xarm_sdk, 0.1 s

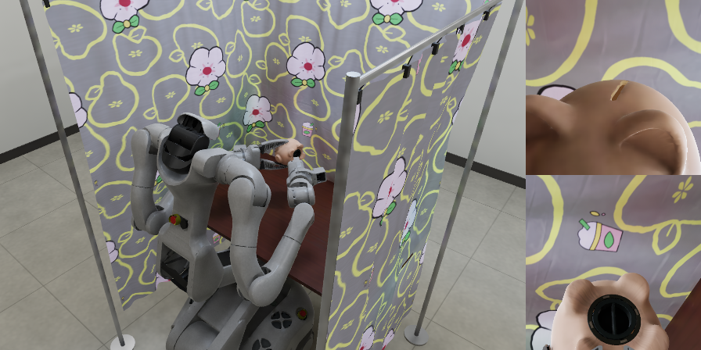R 416 -89 287, 76 61 -23, -8 -26 -96, 7. L 469 7 260, 81 -58 -4, 10 7 99, 102. Camera -807 -933 1236, 63 53 -56, 64 -77 0
right.set_servo_cartesian([416.4, -88.7, 287.4, -103.3, -8.7, -49.4])
right.set_gripper_position(52)
left.set_servo_cartesian([469.1, 7.4, 259.7, 92.4, 6.6, 54.8])
left.set_gripper_position(724)

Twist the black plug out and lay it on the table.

right.set_servo_cartesian([421.7, -81.8, 294.4, -101.6, -5.2, -49.2])
right.set_gripper_position(57)
left.set_servo_cartesian([468.9, 11.4, 271.4, 93.7, 11.1, 57.3])
left.set_gripper_position(439)
